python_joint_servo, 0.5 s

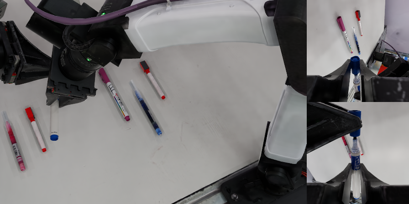R joints 45 96 71 -31 4 69, 285 5 117, 44 35 -83, -31 -81 -50, 14. L joints -23 118 81 -14 52 -34, 361 -9 111, 4 -88 -47, -18 -47 87, 15. Camera -116 13 703, 46 -23 -86, -45 -89 0
right.servo_j([0.780, 1.678, 1.231, -0.541, 0.061, 1.204])
right.gripper.move(0.014)
left.servo_j([-0.405, 2.066, 1.415, -0.246, 0.911, -0.596])
left.gripper.move(0.015)

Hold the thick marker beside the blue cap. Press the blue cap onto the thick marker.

right.servo_j([0.726, 1.707, 1.266, -0.536, 0.035, 1.158])
right.gripper.move(0.000)
left.servo_j([-0.404, 2.072, 1.427, -0.259, 0.913, -0.592])
left.gripper.move(0.000)
